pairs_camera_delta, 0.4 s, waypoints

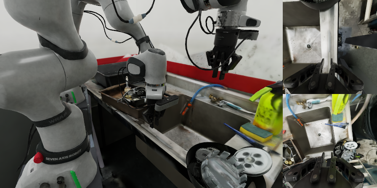R 303 -72 621, 0 92 40, 46 36 -82, 28. L 62 148 767, 1 91 41, -80 26 -54, 29. Camera 503, 0 -92 -40

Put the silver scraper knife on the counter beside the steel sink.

R: position x=+0 y=+0 z=+0 rotation rx=+0.0 ry=-0.1 rz=+0.0 grip=-1 | L: position x=-6 y=-62 z=-27 rotation rx=-0.7 ry=-0.5 rz=+1.1 grip=+1
